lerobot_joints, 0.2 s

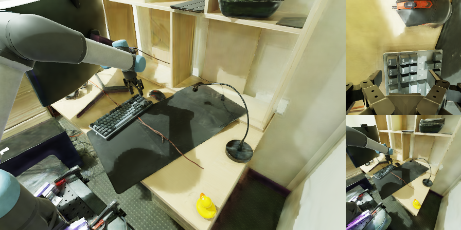R joints -167 -44 74 -118 -103 13, 695 241 63, 0 -23 -97, 0 -97 23, 77. Camera 106 -467 668, 61 45 -65, 60 -80 0
{"j1.pos": -167.0, "j2.pos": -43.6, "j3.pos": 74.5, "j4.pos": -117.7, "j5.pos": -102.9, "j6.pos": 13.5, "grip.pos": 91}

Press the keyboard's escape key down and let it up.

{"j1.pos": -167.0, "j2.pos": -43.7, "j3.pos": 74.4, "j4.pos": -117.6, "j5.pos": -102.9, "j6.pos": 13.4, "grip.pos": 91}
